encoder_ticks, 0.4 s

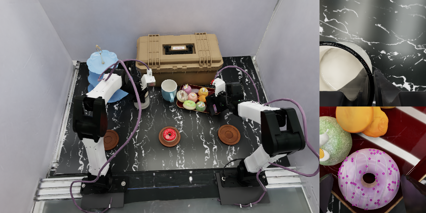R joints 6 93 43 1 -17 -17, 367 -235 43, 61 34 -71, 49 -87 0, 75. L joints -13 114 90 -50 40 59, 387 128 99, 6 -67 -74, -98 -19 9, 7. Camera -163 50 934, 52 0 -86, -4 -100 -2
2119,3102,2538,2061,1859,1858,75,1904,3348,3067,1475,2502,2715,7

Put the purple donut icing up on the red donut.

2116,3105,2524,2077,1855,1855,76,1902,3309,3087,1488,2503,2712,0
